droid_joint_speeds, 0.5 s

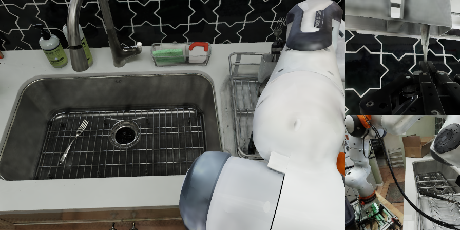R joints -45 20 -29 -100 81 142 -91, 327 -713 188, 68 -46 -57, 58 81 4, 6. Camera 138 -32 778, 37 -38 -85, -74 -67 -2

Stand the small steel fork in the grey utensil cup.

[-0.01, 0.01, 0.02, -0.04, 0.07, 0.02, -0.09, 1.00]
